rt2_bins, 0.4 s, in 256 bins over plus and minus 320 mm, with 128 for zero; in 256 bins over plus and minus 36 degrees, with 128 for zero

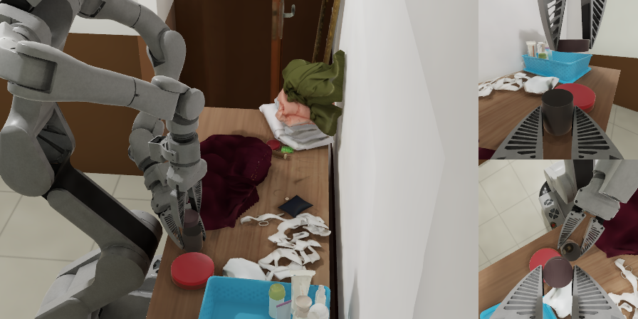R 425 -251 156, 1 0 -100, 40 92 0, 54. L 420 -210 37, 61 -72 -34, -76 -65 0, 55. Camera 787 -1484 1261, -15 79 -59, 98 18 0

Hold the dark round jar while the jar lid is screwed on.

0 128 140 114 128 128 128 169 128 128 128 128 128 128 171
